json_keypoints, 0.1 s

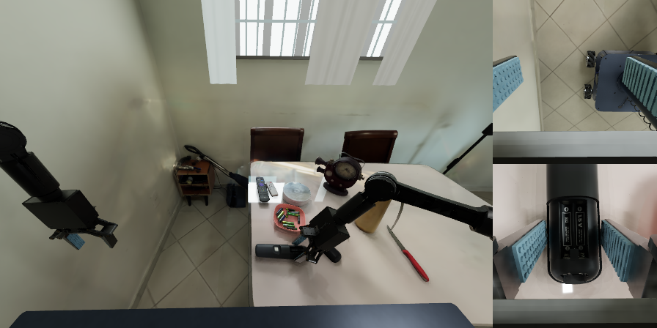R 399 -196 33, 4 40 -91, 100 -9 0, 51. L 366 438 145, -2 -2 -100, 3 -100 1, 84. Base. Camera 101 0 622, 82 -2 -57, -2 -100 1
{"right": {"points": [394.4, -244.1, 143.0, 363.8, -192.6, 33.2, 434.5, -199.1, 33.3]}, "left": {"points": [368.1, 439.5, 265.5, 367.4, 385.5, 146.3, 364.5, 489.8, 144.7]}, "base": [0.0, 0.0, 0.000]}

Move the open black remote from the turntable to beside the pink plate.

{"right": {"points": [392.5, -243.7, 137.3, 366.5, -192.6, 27.6, 426.7, -198.2, 27.4]}, "left": {"points": [368.0, 439.5, 265.5, 367.3, 385.5, 146.3, 364.5, 489.8, 144.7]}, "base": [-0.1, 0.0, 0.000]}
